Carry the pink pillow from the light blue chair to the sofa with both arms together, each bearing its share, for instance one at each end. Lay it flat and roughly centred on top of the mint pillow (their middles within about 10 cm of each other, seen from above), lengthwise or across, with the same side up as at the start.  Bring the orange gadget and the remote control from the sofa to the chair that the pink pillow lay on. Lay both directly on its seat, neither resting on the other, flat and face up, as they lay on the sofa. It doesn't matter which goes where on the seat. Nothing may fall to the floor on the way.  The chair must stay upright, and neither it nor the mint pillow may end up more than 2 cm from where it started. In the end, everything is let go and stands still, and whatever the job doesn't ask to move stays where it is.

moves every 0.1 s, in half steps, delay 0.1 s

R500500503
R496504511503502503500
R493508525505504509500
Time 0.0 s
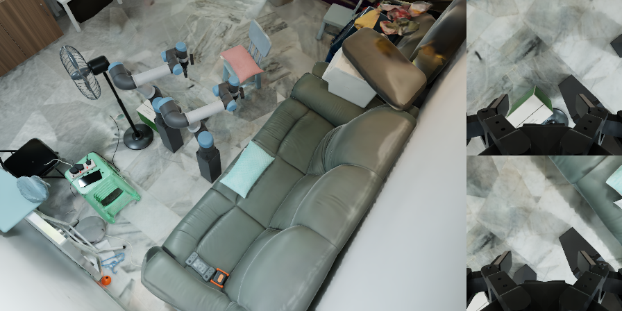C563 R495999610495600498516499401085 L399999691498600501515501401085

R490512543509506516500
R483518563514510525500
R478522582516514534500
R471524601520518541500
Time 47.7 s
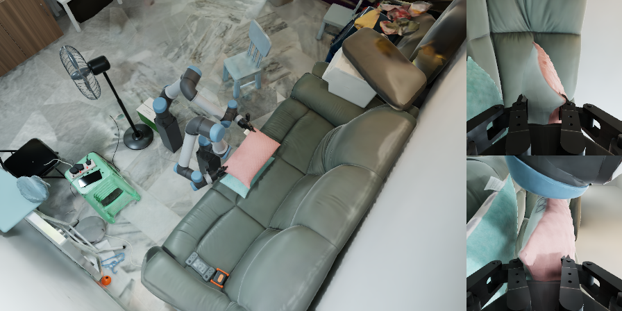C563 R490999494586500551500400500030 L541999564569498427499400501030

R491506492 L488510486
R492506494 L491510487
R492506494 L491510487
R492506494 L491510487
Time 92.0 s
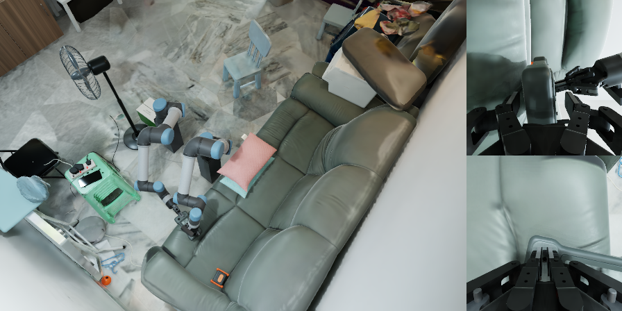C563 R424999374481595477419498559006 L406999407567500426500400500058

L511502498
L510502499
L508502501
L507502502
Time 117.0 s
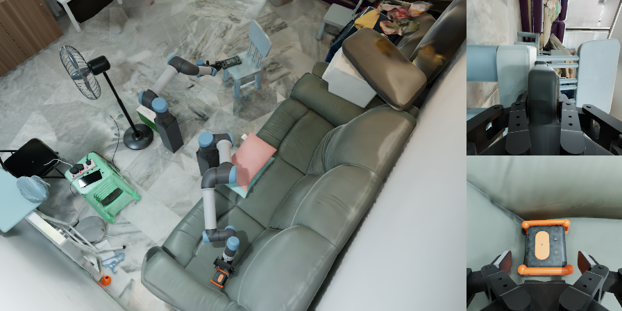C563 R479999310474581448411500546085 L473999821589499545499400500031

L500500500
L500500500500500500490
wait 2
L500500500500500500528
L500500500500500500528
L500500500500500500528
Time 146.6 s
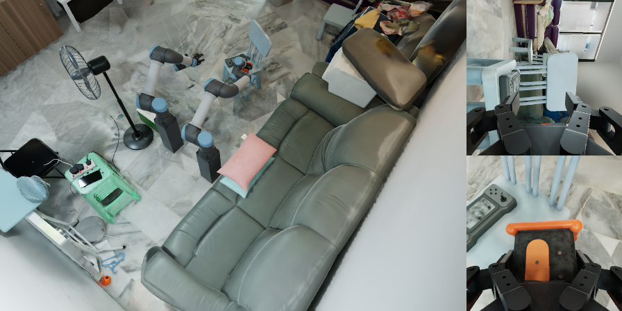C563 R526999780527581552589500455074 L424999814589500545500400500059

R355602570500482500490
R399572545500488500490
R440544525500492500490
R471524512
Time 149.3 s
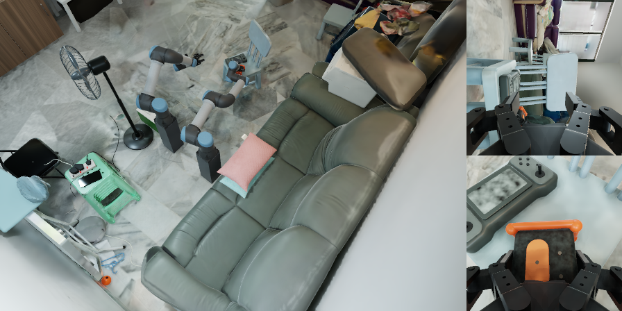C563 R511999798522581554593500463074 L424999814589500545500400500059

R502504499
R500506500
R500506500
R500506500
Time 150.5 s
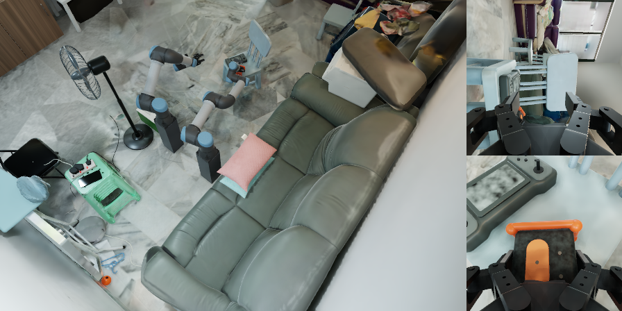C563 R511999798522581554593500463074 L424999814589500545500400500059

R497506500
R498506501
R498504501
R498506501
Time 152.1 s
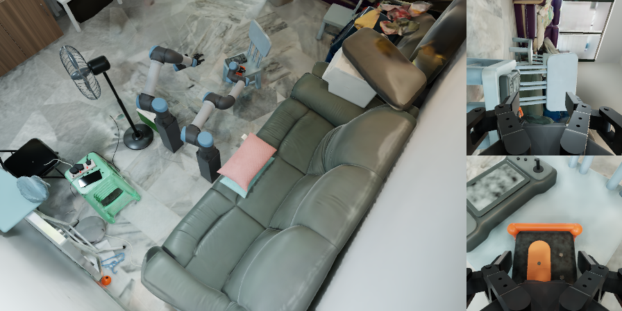C563 R512999798522581555593500463085 L424999814589500545500400500059

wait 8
R500494500
R499476498
R497450497
R496416493
R494388484
R489368472
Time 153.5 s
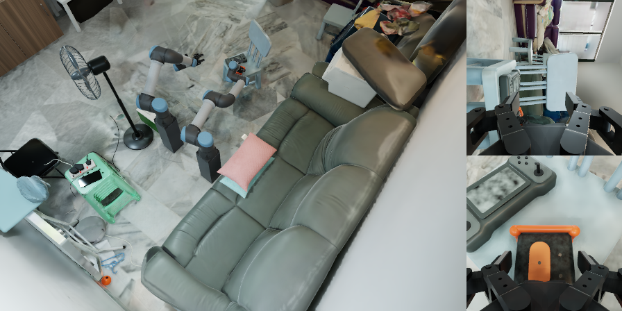C563 R511999797522581554593500463085 L424999814589500545500400500059

R483360459
R481362450
R478376447
R482402455
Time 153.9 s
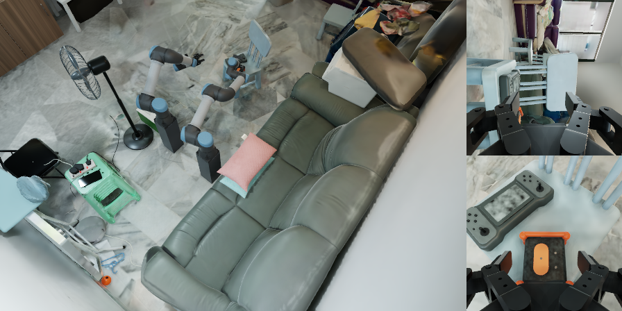C563 R510999793522581554593500463085 L424999814589500545500400500059

R487432466
R491456481
R496474490
R499482496
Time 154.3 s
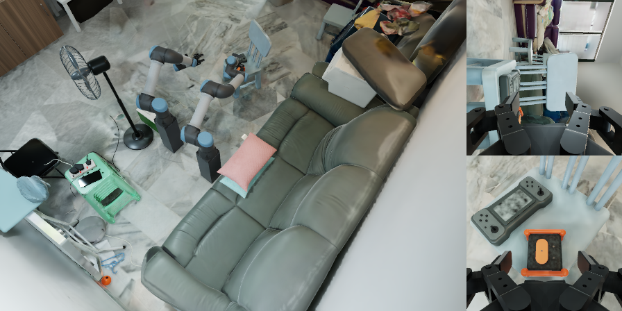C563 R508999789522581554593500463085 L424999814589500545500400500059

R500488500
R500490500
R501492502
R501494502
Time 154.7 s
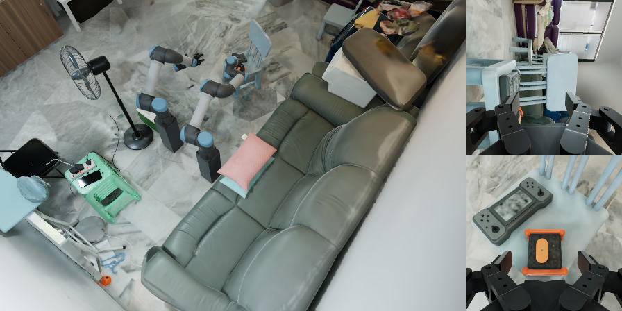C563 R508999788522581554593500463085 L424999814589500545500400500059

R501496502
hold
hold
hold
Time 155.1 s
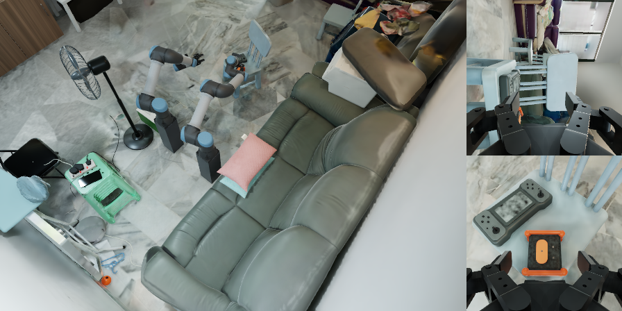C563 R508999788522581555593500463085 L424999814589500545500400500059

hold
hold
hold
hold
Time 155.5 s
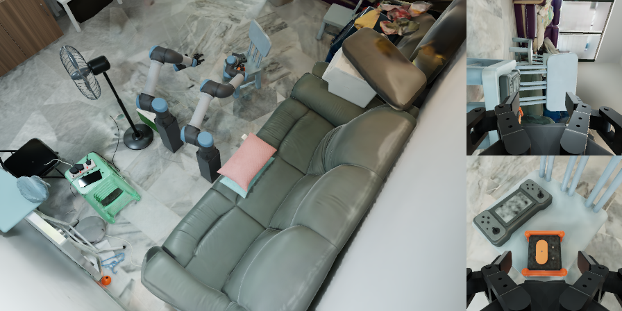C563 R508999788522581555593500463085 L424999814589500545500400500059

hold
hold
R499504498
R499504498
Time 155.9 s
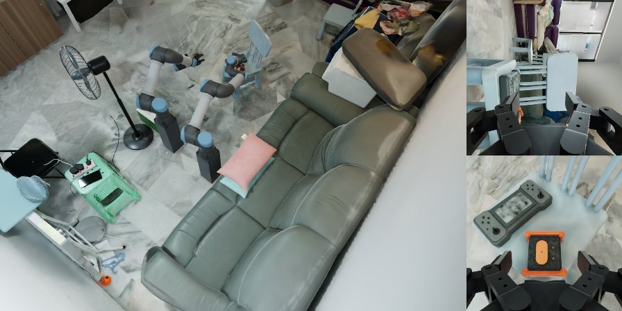C563 R508999788522581555593500463085 L424999814589500545500400500059

R499504498
hold
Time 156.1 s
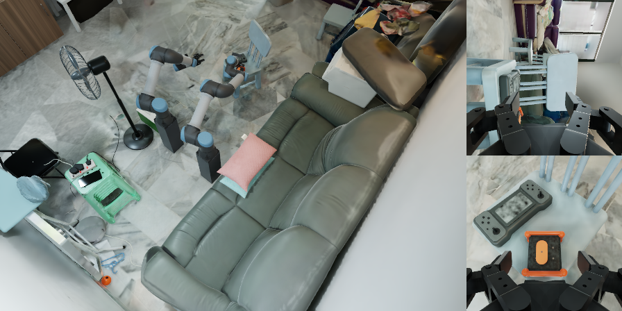C563 R508999788522581555593500463085 L424999814589500545500400500059

done
